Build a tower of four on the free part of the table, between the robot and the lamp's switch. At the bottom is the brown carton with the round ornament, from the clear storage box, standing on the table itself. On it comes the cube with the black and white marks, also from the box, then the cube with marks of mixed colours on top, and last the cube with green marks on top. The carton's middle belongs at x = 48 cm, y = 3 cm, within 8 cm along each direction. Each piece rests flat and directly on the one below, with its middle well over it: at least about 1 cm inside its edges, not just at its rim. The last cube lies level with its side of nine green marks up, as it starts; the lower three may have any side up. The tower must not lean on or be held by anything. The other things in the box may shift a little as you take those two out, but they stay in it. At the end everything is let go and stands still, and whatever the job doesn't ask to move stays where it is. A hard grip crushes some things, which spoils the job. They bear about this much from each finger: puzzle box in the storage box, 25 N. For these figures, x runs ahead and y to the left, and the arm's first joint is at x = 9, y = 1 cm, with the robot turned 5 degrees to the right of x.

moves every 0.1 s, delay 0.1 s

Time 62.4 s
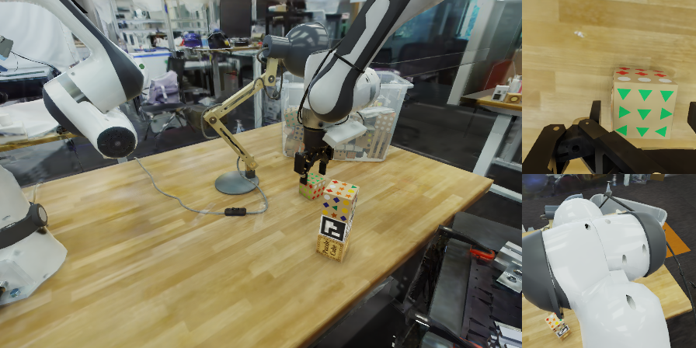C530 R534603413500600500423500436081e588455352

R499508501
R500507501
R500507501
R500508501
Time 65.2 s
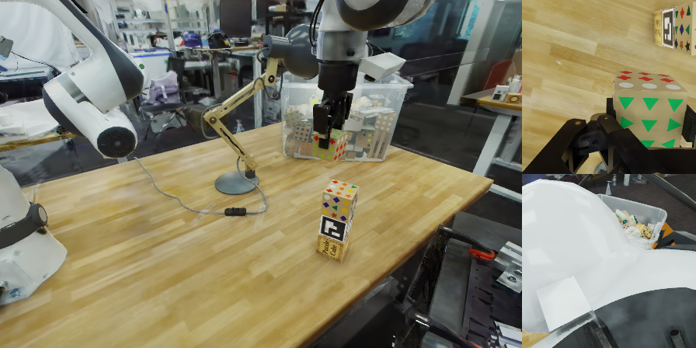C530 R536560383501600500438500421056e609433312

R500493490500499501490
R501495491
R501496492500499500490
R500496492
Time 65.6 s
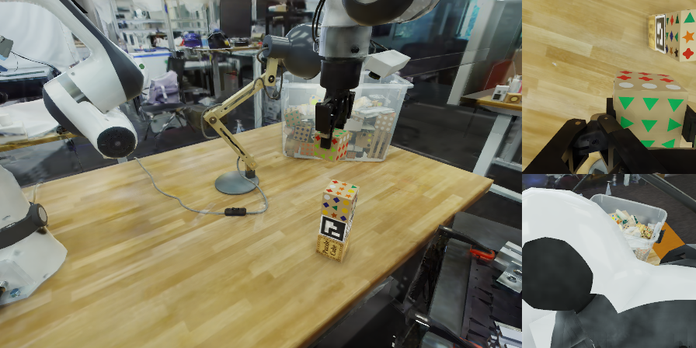C530 R536558380500600500439500421056e610432309

R501495492500498500490
R501496494
R501498496
R500499498
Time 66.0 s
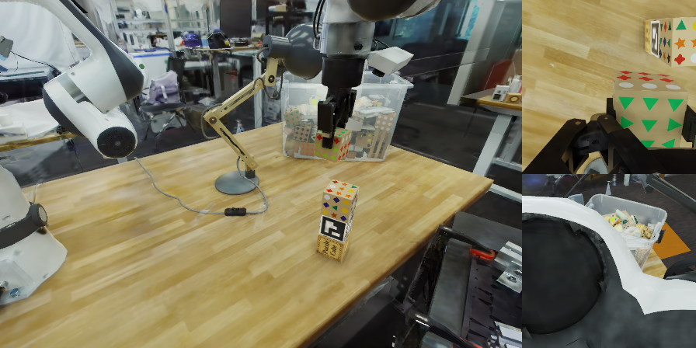C530 R536557378500600500440500420056e612432307

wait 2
R500500484500498500490
R501501469500497500490
R502501462500496500490
R502501467500497500490
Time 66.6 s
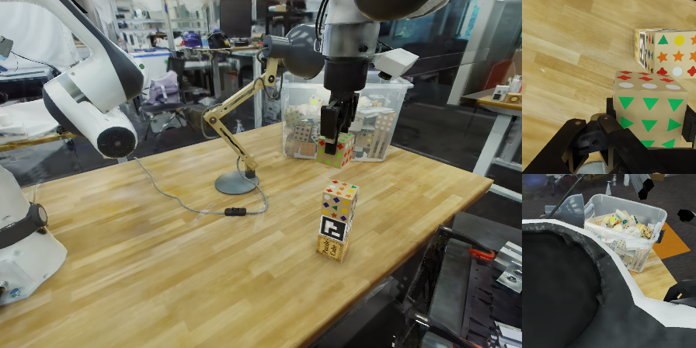C530 R536557367501600500444500417056e614432303

R501503473500497500490
R501503476500497500490
R501501480
R501500489
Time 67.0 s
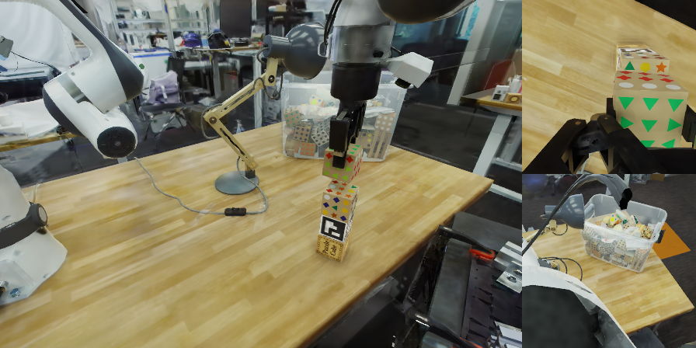C530 R536558357501600500447500415056e618432297

R500506496
R500510499
R500512499
R500509499
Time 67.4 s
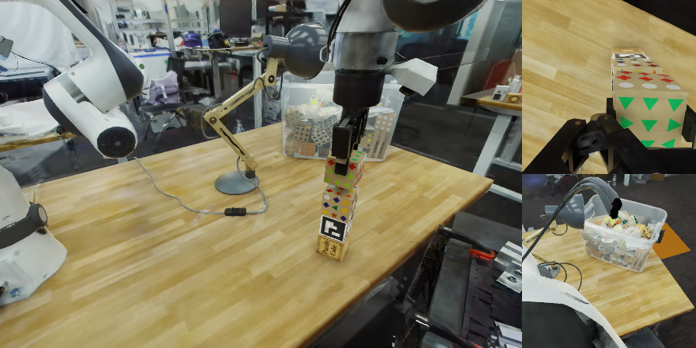C530 R537561356501600499447500415056e618432297

R500507499500499501490
R500505500
R499505500
R499506500
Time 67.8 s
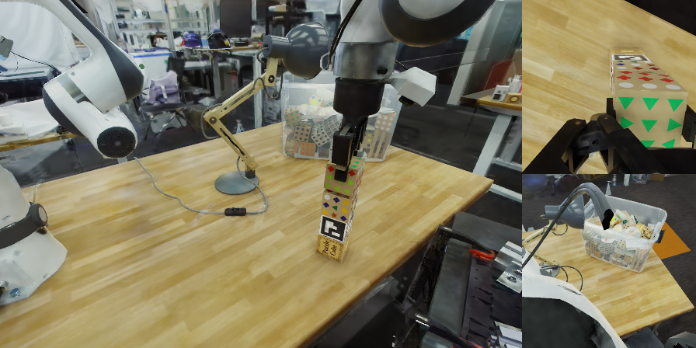C530 R537564356500600499448500415056e616432298

R499506500
R500504500
hold
hold
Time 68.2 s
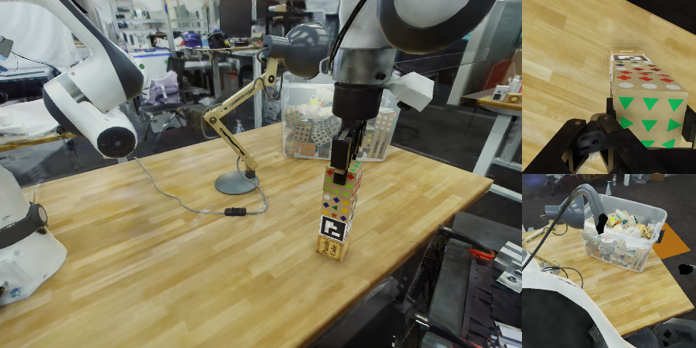C530 R536565356500600499448499415056e615432299

hold
R500500500501500500532
R500500500501500500532
R501499501500500499532
R501498501500500499525
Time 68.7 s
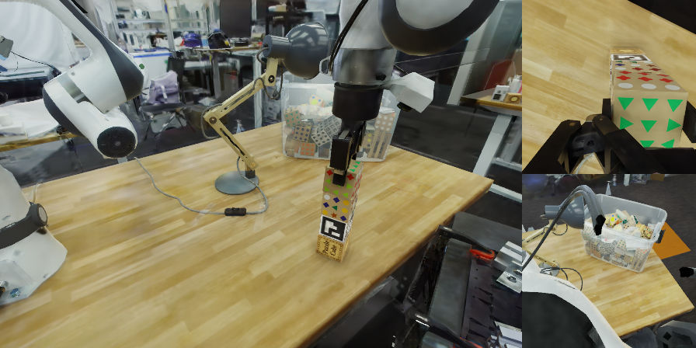C530 R537565356500600500448500415072e617432298

R500479501500500500516
R499462499500500500508
R503451497
R505455494
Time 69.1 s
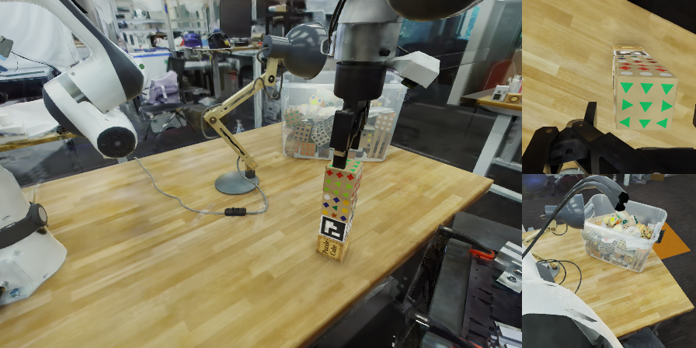C530 R537552356500600501448501415088e622433292

R510461493
R513460490
R509476492
R502494496
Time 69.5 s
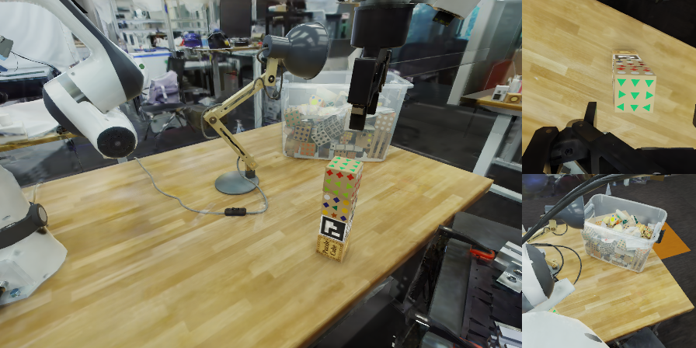C530 R541537353501600500448501415088e631435284

R498506500
R498503501
R499498500
hold
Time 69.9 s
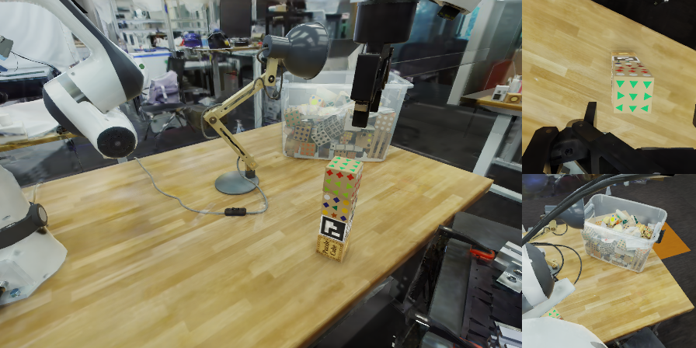C530 R541538353501600500448500415088e631435283

hold
hold
hold
hold
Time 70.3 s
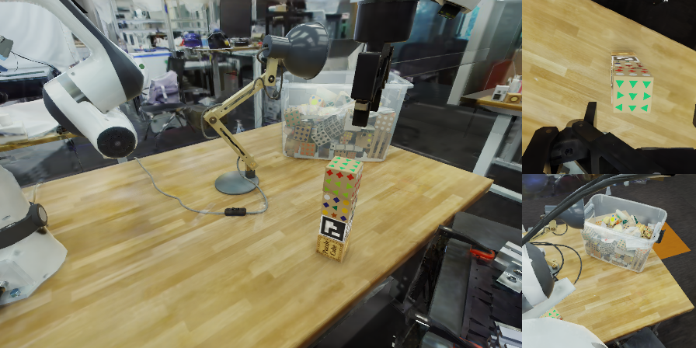C530 R541538353500600500448500415088e631435283

hold
hold
hold
hold
